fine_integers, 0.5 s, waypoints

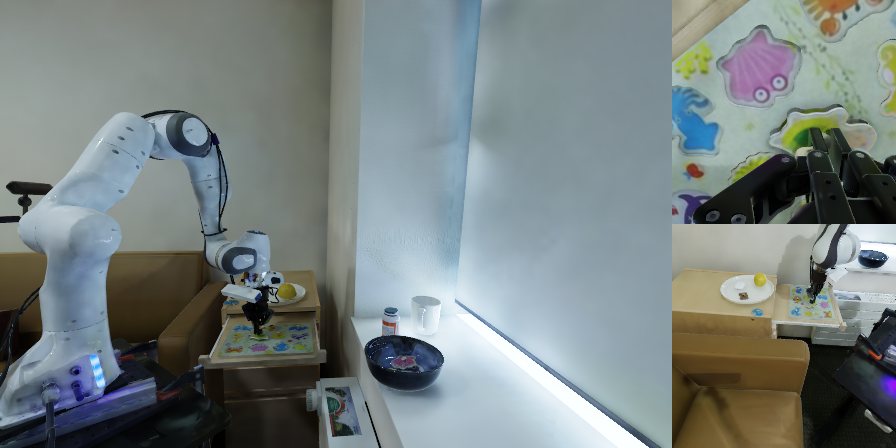R 496 22 -5, -1 3 -100, -11 99 3, 11. Camera -204 -851 506, 79 60 -13, 61 -79 0
49567,2215,-517,1784,-31319,-441,1108

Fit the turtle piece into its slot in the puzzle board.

49532,2202,-1016,1775,-31331,-441,20
